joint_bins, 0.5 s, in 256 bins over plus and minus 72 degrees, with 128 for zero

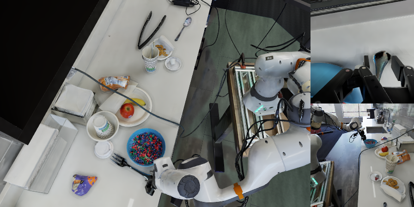R joints 95 65 -64 -94 41 134 51, 567 445 15, 39 -20 -90, 44 90 -1, 40. Camera 530 584 1027, 3 -44 -90, -100 -4 -1

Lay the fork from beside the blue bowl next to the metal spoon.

128 128 128 127 129 129 127 115
